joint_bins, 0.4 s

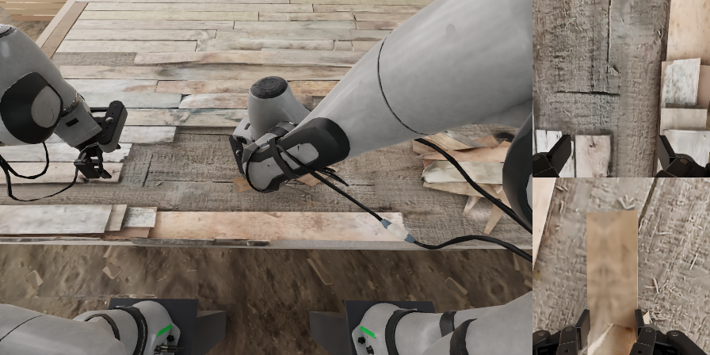R joints 20 19 15 -133 -11 150 -66, 425 -4 37, 0 -1 -100, 94 33 0, 50. L joints -11 -11 27 -150 11 138 94, 402 418 141, -3 2 -100, -100 -3 3, 90. Camera 72 4 706, 46 0 -89, 1 -100 0

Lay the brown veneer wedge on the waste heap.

128 127 128 128 129 127 128 114 128 128 128 128 128 128 128 255
